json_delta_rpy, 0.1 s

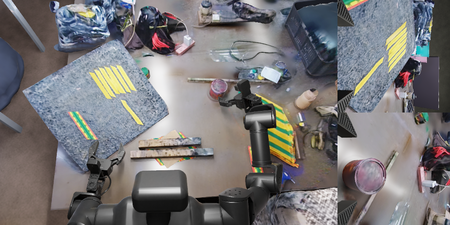R 633 -354 115, 64 41 -65, 54 -84 1, 108. L 373 242 138, 95 -12 -28, -13 -99 0, 108. Camera -18 -29 1301, 41 -1 -91, -3 -100 0

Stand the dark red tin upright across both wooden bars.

{"right": {"position": {"x": 1.9, "y": -1.4, "z": -0.5}, "rotation": {"roll": 0.2, "pitch": 0.1, "yaw": -0.2}}}
